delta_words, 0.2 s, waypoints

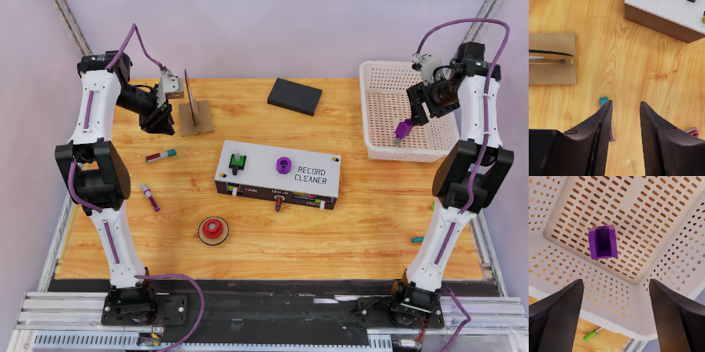R 432 815 657, -20 87 46, 89 -4 46, 63. L -242 788 602, 69 72 12, 19 -2 -98, 27. Camera 974, 0 87 50, 100 0 0

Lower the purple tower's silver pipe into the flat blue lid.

R left 9 down 42 tipnear 1 ccw 4 tipleft 1 open 1 L up 2 away 2 tipaway 0 open 1
